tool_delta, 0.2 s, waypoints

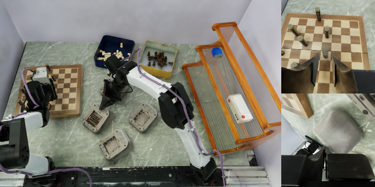R -129 887 460, -58 79 -19, 82 57 -9, 0. L -373 883 550, -14 37 92, 99 0 15, 29. Camera 968, 4 86 51, 100 -5 0

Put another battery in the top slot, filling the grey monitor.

R506528509495501501500 L497500509500502499501
